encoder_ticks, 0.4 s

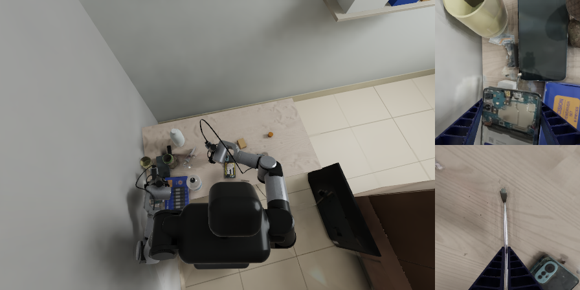R joints -73 -20 75 -70 -61 66 -60, 410 18 35, 19 15 -97, 64 -77 0, 6. L joints 19 24 7 -134 6 86 77, 245 408 71, 37 32 -87, 19 -95 -27, 71. Camera 65 31 1279, 33 -2 -94, -2 -100 1
1222,1818,2899,1251,1357,2795,1362,6,2265,2323,2126,528,2118,3031,2920,71

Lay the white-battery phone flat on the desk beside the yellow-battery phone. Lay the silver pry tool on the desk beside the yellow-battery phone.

1254,1713,2899,1102,1390,2823,1475,0,2182,2316,2136,467,2127,3156,2890,60
